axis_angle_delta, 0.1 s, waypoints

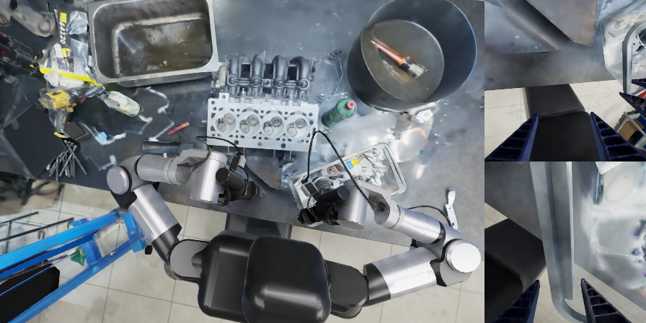R 134 -144 114, -30 27 -92, 43 -82 -38, 46. L 184 65 198, -18 -38 -91, 19 -92 34, 60. Camera 281 62 1006, 2 6 -100, 16 -99 -6

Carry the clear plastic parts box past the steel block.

right position: 0.1 -0.2 -0.1; rotation: -0.50 -0.09 0.86 0.7; gripper: 4.6
left position: 0.0 0.0 0.1; rotation: -0.32 -0.24 -0.92 0.2; gripper: 6.1
